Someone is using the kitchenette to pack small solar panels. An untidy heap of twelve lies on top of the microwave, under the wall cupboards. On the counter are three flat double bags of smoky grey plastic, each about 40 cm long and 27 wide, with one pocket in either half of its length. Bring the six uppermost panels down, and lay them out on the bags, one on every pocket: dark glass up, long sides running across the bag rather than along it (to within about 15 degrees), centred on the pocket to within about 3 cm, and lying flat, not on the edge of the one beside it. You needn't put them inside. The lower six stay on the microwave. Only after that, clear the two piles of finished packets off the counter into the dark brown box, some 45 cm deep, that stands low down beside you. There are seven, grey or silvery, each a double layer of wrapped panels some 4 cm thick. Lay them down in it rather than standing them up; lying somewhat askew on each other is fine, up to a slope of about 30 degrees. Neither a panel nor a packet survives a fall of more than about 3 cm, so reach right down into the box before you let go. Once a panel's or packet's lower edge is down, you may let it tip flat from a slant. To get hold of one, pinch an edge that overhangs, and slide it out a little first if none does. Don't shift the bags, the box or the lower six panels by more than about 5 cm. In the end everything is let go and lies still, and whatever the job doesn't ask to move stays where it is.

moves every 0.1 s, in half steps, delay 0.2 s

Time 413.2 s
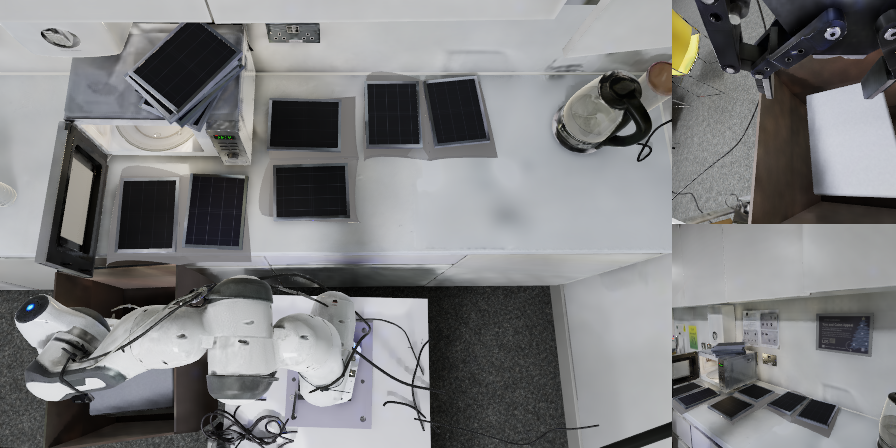C575 R359833233504588453505453412088e466726258

hold
hold
hold
hold
hold
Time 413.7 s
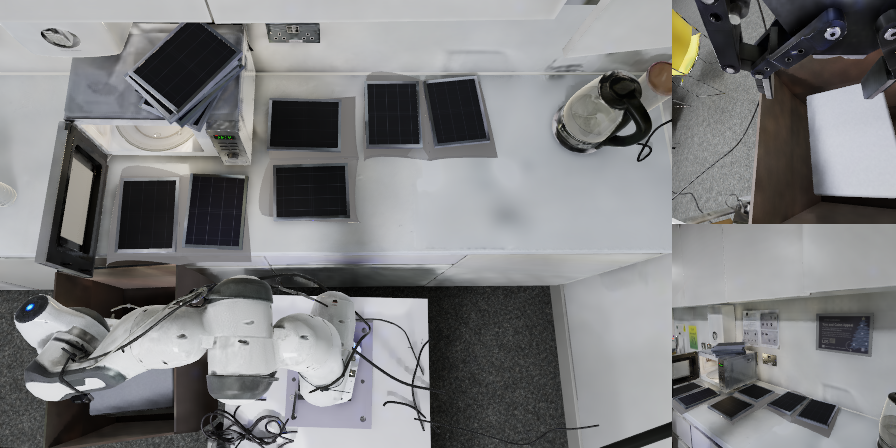C575 R359833233504588453505453412088e466726258

hold
hold
hold
hold
hold
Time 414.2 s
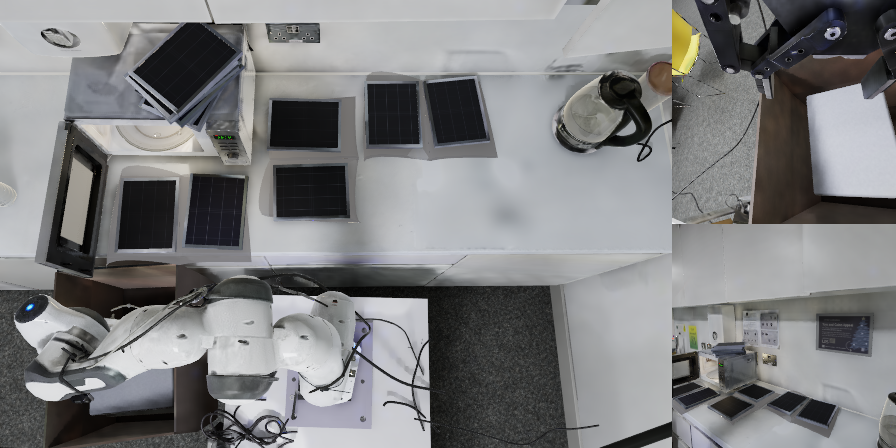C575 R359833233504588453505453412088e466726258

hold
hold
hold
hold
hold
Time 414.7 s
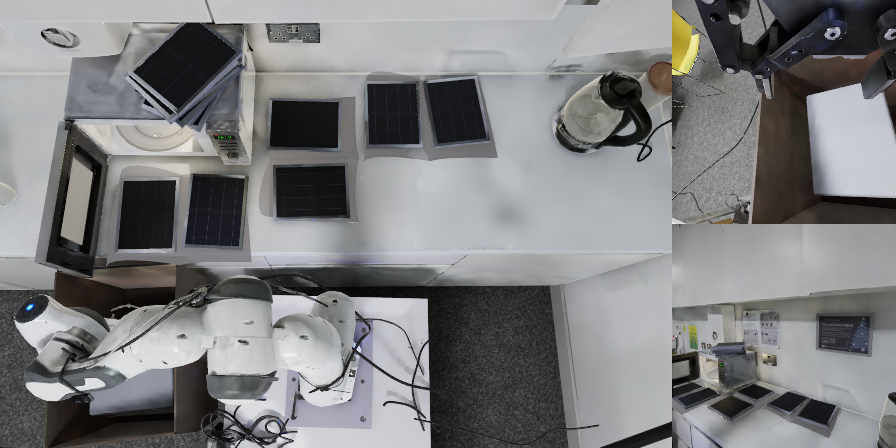C575 R359833233504588453505453412088e466726258

done
